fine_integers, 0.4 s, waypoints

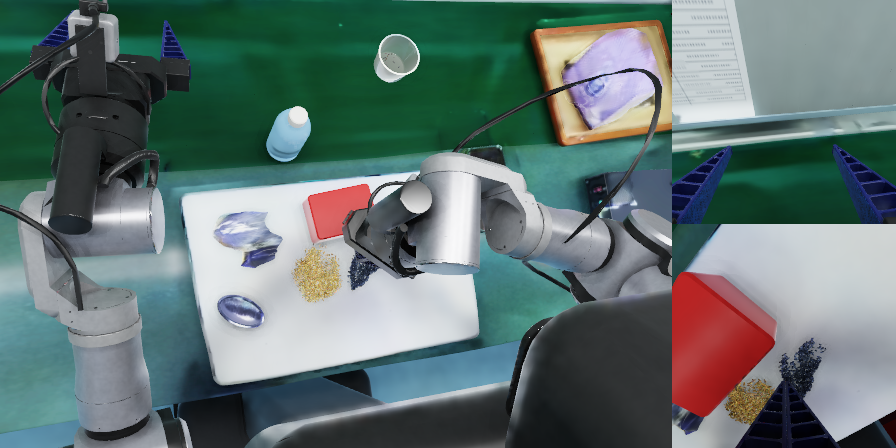R 227 -83 33, 0 0 -100, -65 -76 0, 3. L 532 227 176, 94 -13 -30, -13 -99 3, 103. Camera 168 185 850, 13 -27 -95, -13 -96 26
22684,-8250,3298,-29437,10892,-18,258,53170,22710,17614,24549,-1325,17935,10340

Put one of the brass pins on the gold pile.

21088,-2265,2472,-29492,10741,-44,0,53171,22710,17614,24549,-1325,17935,10340
